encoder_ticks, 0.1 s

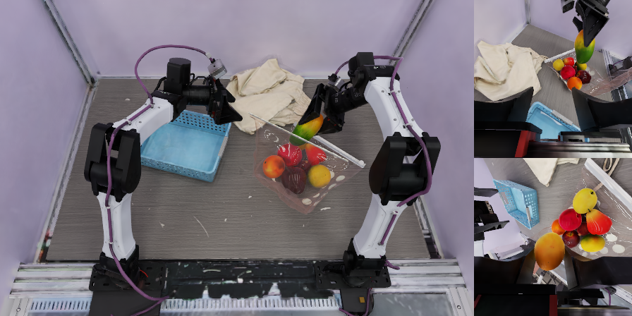R joints -1 110 102 -68 -37 17, 381 -203 193, 20 60 -77, -15 -76 -63, 57. L joints -18 118 91 -1 59 11, 452 12 193, 16 -96 -24, -95 -22 24, 89. Camera -181 16 943, 52 -1 -86, -1 -100 0
2031,3303,3212,1270,1624,2238,57,1845,3391,3083,2035,2723,2170,89

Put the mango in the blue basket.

2051,3321,3143,1498,1557,2391,41,1803,3452,3143,2085,2760,2113,89
